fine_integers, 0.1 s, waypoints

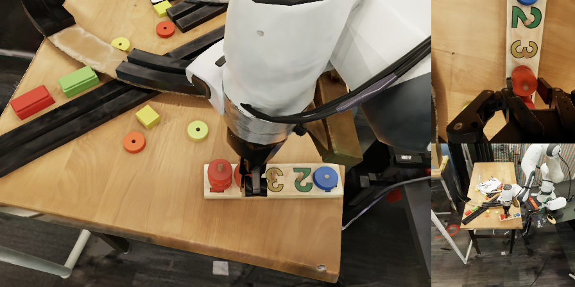R 473 180 48, 0 0 -100, -2 100 0, 37. Camera 519 388 544, 0 -46 -89, -100 -1 0
47343,17976,4827,323,-31410,7,3696

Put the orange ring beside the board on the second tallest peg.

47339,17971,4825,378,-31398,-22,5441
